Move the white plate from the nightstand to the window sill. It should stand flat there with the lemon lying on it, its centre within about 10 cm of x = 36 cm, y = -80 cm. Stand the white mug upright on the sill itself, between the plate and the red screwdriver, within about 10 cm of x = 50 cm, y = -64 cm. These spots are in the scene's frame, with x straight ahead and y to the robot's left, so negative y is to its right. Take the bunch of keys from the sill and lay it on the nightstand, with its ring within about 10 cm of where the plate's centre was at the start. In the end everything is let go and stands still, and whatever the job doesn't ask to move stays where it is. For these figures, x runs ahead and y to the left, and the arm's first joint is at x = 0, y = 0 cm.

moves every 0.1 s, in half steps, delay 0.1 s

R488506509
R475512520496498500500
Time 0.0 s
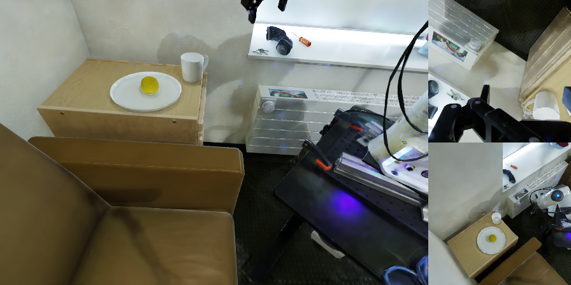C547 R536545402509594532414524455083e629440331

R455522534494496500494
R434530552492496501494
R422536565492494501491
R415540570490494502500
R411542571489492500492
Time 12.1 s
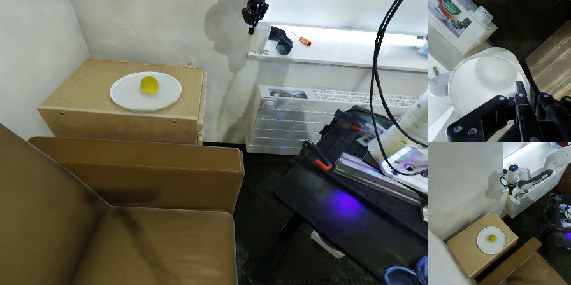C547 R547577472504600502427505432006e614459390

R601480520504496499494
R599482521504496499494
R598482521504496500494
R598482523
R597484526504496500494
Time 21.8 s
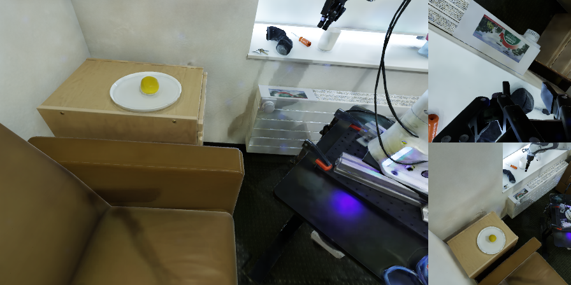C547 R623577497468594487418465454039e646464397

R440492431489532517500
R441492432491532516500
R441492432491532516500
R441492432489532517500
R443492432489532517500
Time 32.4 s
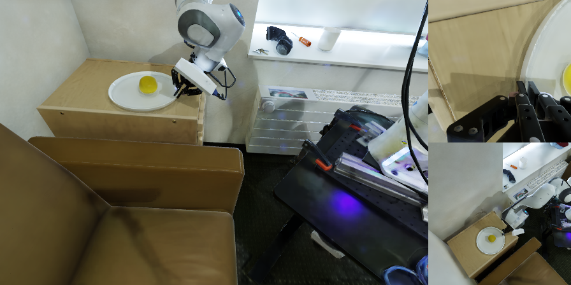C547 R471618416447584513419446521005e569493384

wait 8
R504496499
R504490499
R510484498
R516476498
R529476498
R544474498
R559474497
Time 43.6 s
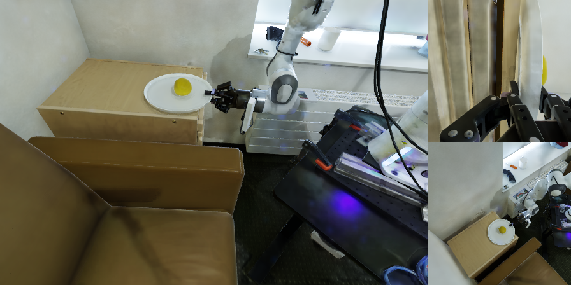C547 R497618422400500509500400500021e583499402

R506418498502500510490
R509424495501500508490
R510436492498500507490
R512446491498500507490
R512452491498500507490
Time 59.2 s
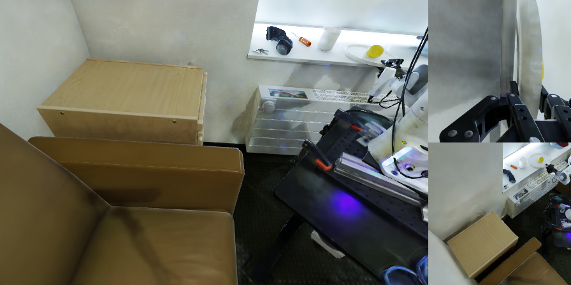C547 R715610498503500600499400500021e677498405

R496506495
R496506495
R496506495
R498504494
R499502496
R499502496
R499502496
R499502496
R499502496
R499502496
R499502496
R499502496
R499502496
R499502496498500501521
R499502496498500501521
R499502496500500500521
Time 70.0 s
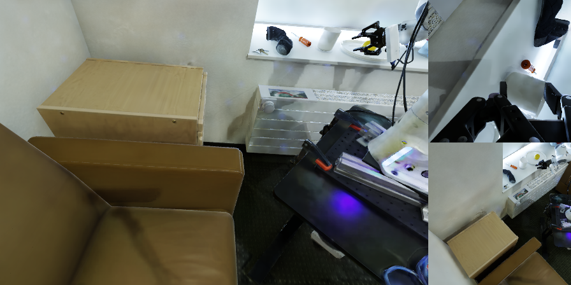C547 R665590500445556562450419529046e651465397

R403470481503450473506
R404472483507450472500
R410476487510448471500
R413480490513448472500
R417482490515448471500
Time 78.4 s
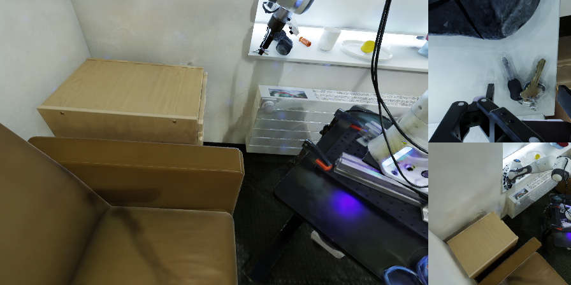C547 R566614515470595507477500403074e607490412

R499496496
R500496494
R500496494
R500496496
R502498495
R502498495
R502498495
R502498495500500500460
R502498495500500500460
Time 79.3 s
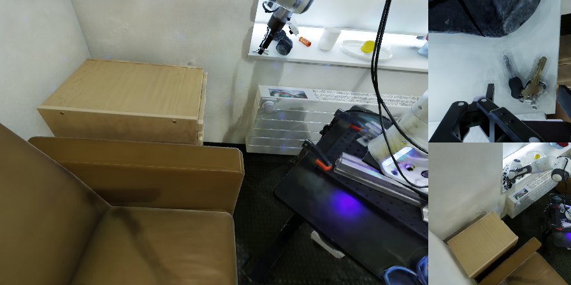C547 R566614515470595507477500403071e607490412

R502498495500500500460
R502498495500500500460
R502498495500500500460
R500498496500500500460
R502508493499500498462
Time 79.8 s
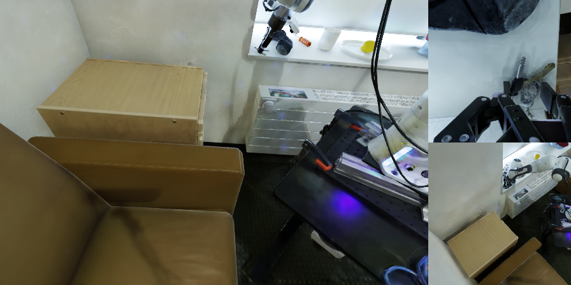C547 R566612515470595507477500403037e607489411

R500510496499500498463
R501508497499500498463
R501508497
R499508498
R501508497
R499508498
R501502497
R503498497
R507484495
R512470493
R524432491
R535396491
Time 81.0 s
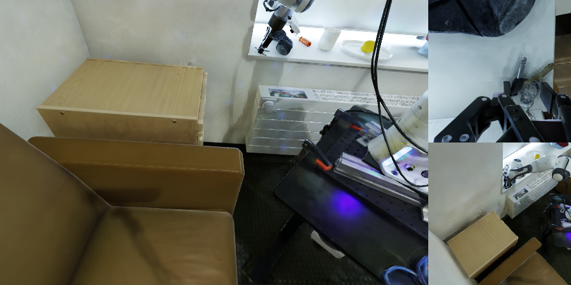C547 R567611514470595507476500403037e608486410

R535384496
R531384493
R522414490
R515444490
R510464492
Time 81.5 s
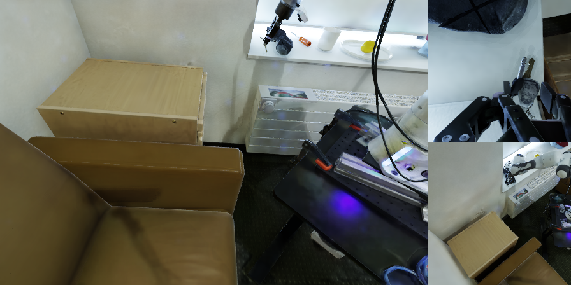C547 R571599514470595508476501403037e610479407

R507474495
R504476500
R503480503
R501486504
R499494503
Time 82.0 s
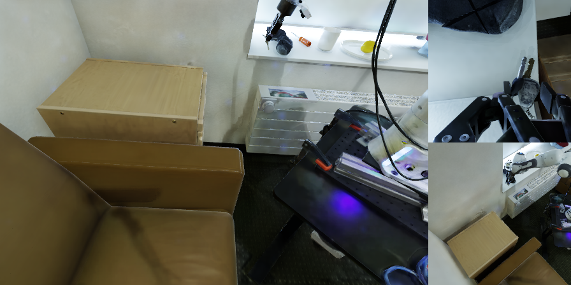C547 R572596513470595507477500403037e611477406

hold
R499504503
R499504503
R499504503
R499504503
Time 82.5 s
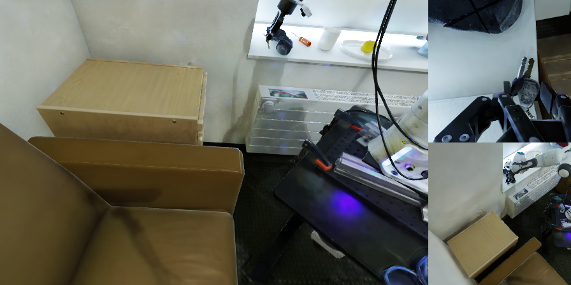C547 R572595513471595507476500403037e611476405

R499504503
R499504503
R499504503
R499504503
R497502491
R497500480
R495496453
R494488427
R494480408
R493472396
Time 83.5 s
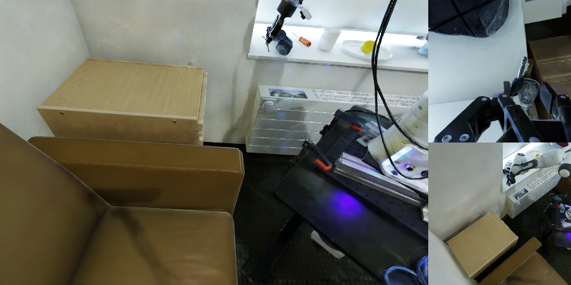C547 R571597506471596505477498403037e610473403

R490468388
R488468387506502504490
R484470389506502504490
R480472390505502502490
R473474395505502502490
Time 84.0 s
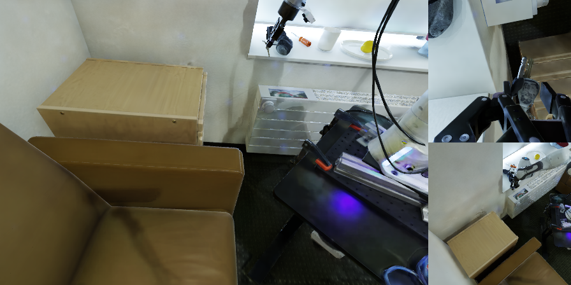C547 R567595486471596505477498403037e610462393

R469476399505502502490
R460478404505504502490
R455478408505504502490
R449480414505504502490
R445482420506504504490
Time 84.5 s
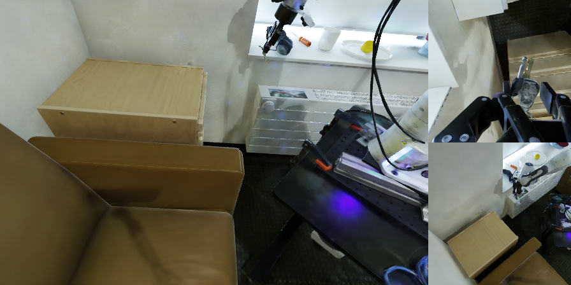C547 R558594469472596504478498402037e609457384

R439484429506504504490
R437486434506504504490
R432488442505506502490
R427488446505506502490
R423490454505506502490e485496482
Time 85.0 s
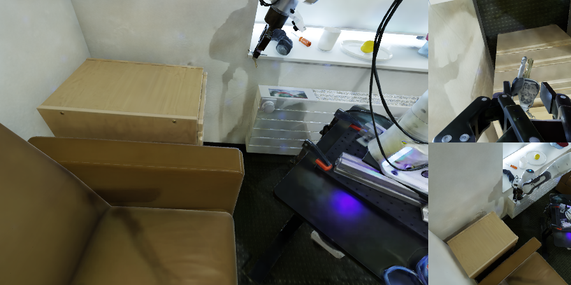C547 R545594458471596504478498402037e606455380

R421492459505504502490e482500487
R421494465507504502490
R419498472506502500490
R416504474506502500490
R411506478
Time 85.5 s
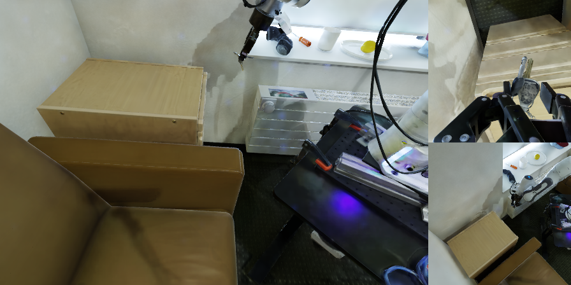C547 R530593448471596505478498403037e602455377

R406508484505504502490
R406510488505504502490
R405512491504504500490
R405512493506502500490
R403512491506502500490
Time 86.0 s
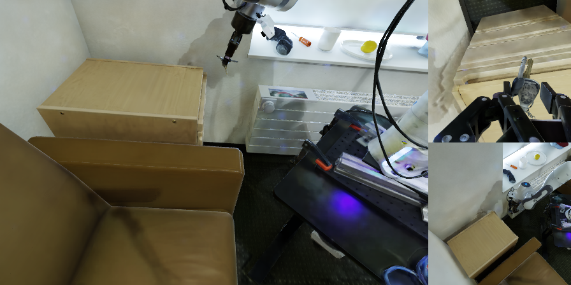C547 R514594440471596505477498403037e595458375

R402510490505502502490
R400510488
R400510490
R400512490
R400512488
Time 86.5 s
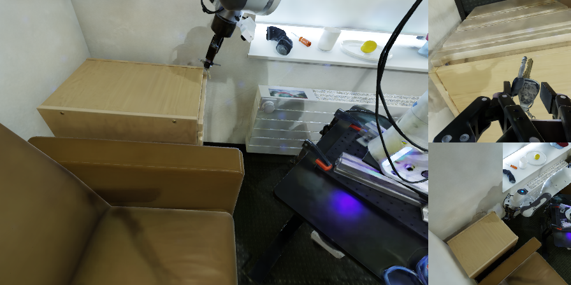C547 R497595434470595506477499403037e586462373

R401512486
R400512484
R400512484e450548497
R400512484e451550499
R400512484
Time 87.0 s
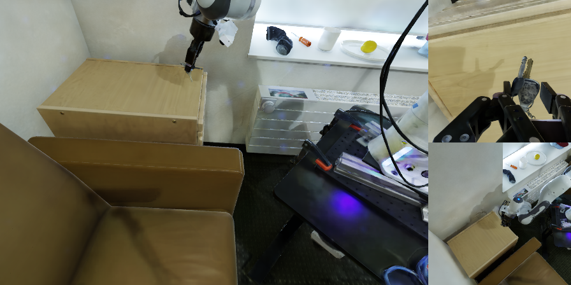C547 R479597427470595507477500403037e577469371

R397512481
R396516479
R397520481
R405538484
R411552491
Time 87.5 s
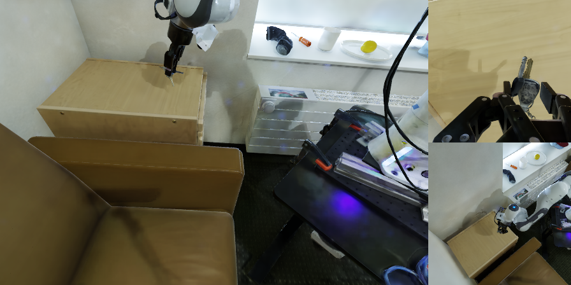C547 R464598421470595506477499403037e570477369

R432572500
R446584510
R458574518
R461558521
R461540521
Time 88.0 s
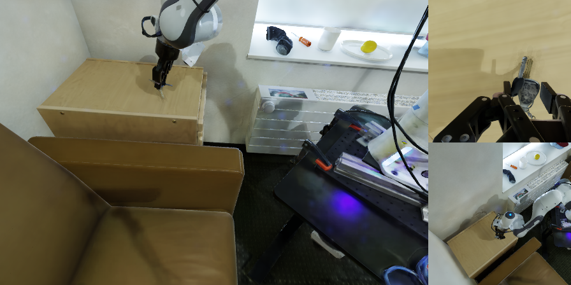C547 R456612419471595506477499403037e563489369

R460530519
R464526518
R466526517
R470526516
R470526516
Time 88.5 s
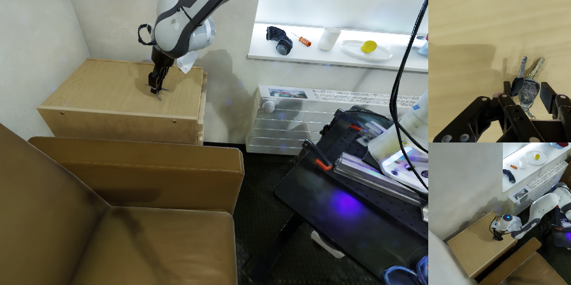C547 R452616420470595506477499403037e561496370

R475520514
R479516512
R483510511
R485508510
R488504509502500499529
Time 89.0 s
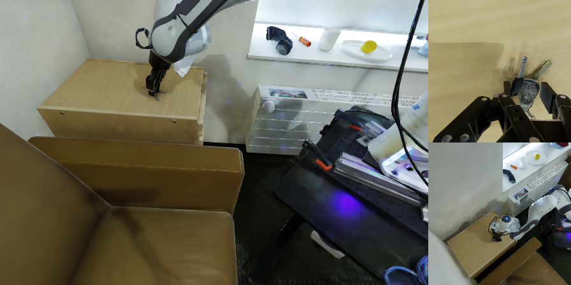C547 R450619421470595506477499403037e560500371

R490502508502500499529
R493502509502500499529
R492502507501500497522
R494504507501500497514
R495504504502500499506
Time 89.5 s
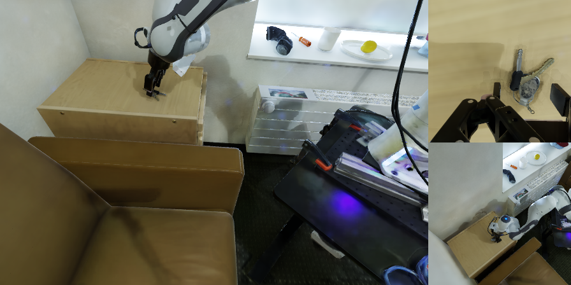C547 R449619422471595507477500403066e559501371

R496504501
hold
hold
hold
hold
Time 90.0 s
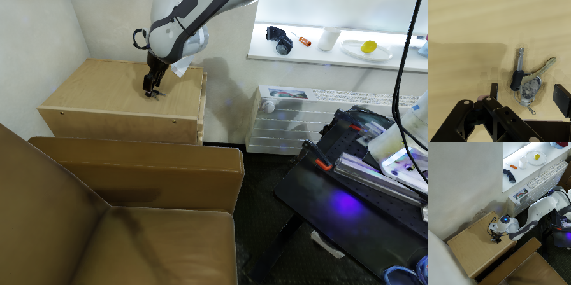C547 R448619422471595507477500403066e559500370

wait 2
R504480499
R506464498
R519420493e526424501
R532382488e539388496
R557358475
R577348461
R576388459492500496500
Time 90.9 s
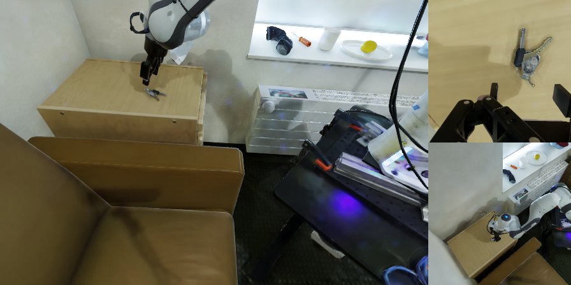C547 R448603424468594510476503403066e562492369

R576418457493500494500
R569444457493498494500
R555468465494498496500
R544482469494498496500
R533490475
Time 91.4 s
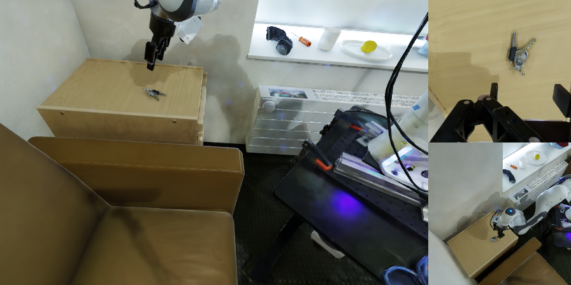C547 R455591420469595509475501403066e568478367

R526494479
R521494482
R519494482
R516492486
R514492491
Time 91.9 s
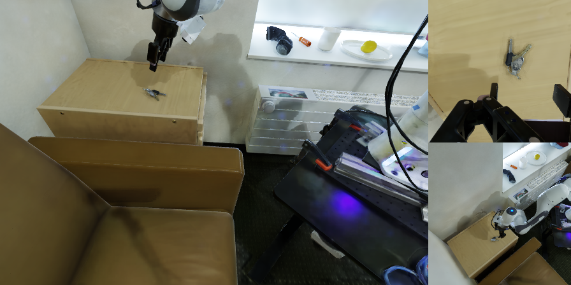C547 R457591418470595508476500403066e570476367

R509494497
R504498500
hold
R499504503
R496504501
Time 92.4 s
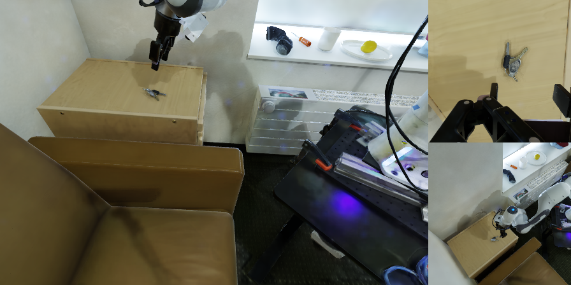C547 R459590418470595507476499403066e571474367

R496502501
R494502502
R494502502
R494502502
R494502502
R494502502
R494502502
R494502502
R494502502
R494502502
R496502501
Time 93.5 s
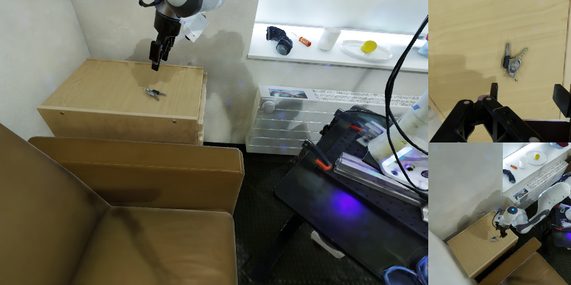C547 R459590418470595507476499403066e571474367

R496504501
hold
hold
hold
hold
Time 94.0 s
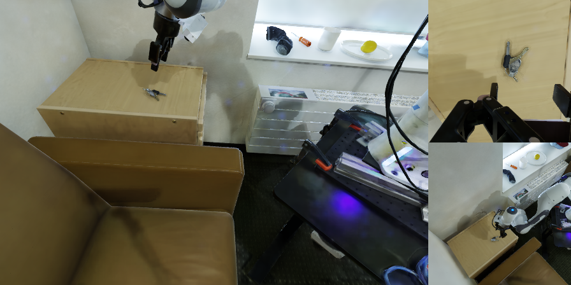C547 R458591418470595507476499403066e570475367

done
